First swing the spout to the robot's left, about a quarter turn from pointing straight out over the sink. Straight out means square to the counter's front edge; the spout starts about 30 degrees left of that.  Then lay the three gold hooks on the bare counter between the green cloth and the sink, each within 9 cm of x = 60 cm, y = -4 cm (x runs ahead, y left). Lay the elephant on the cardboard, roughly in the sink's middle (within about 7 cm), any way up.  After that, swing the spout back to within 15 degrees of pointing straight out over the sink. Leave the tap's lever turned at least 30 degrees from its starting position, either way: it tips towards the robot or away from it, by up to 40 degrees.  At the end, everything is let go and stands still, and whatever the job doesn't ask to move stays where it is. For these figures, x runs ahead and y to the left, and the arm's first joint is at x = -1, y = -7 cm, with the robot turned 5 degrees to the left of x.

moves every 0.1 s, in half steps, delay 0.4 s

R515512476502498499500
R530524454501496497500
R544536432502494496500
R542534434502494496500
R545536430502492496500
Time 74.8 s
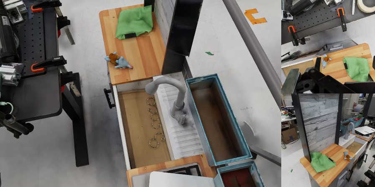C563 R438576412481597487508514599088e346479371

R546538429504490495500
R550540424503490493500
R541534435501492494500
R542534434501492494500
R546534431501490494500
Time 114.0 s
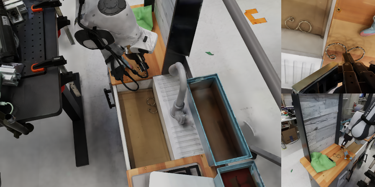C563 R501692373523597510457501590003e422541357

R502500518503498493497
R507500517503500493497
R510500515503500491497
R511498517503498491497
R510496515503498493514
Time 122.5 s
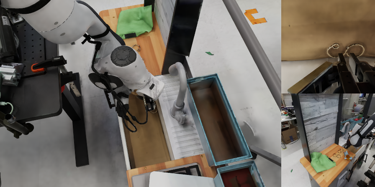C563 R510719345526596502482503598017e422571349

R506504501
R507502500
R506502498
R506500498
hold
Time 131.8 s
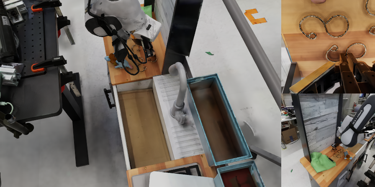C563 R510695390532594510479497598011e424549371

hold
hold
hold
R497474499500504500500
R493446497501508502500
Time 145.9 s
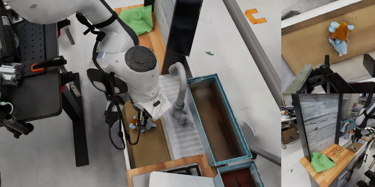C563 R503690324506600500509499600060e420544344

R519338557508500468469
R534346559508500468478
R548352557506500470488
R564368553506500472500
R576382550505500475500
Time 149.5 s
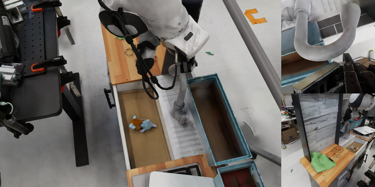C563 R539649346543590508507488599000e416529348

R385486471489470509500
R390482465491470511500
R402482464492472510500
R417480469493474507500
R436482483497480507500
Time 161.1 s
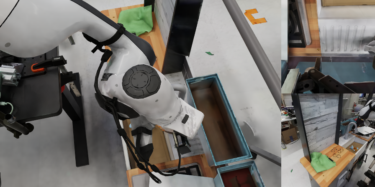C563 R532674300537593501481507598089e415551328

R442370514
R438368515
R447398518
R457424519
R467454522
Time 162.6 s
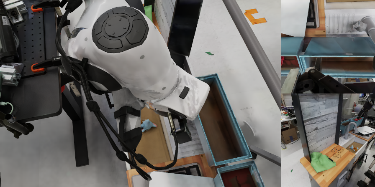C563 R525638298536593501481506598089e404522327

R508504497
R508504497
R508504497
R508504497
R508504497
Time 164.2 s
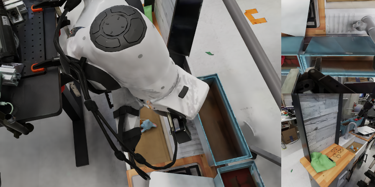C563 R525638298537593501481506598089e404522327

done
